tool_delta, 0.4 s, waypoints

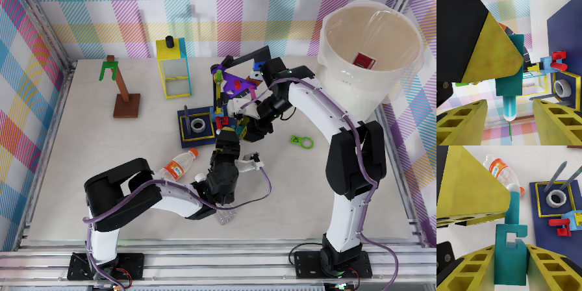R 59 791 502, -61 78 -11, -13 3 99, 29. L 10 784 484, 4 5 100, -16 99 -4, 50. Camera 948, -1 87 50, 100 1 0

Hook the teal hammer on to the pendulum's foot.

R500500500500500500471 L500499508501501499501
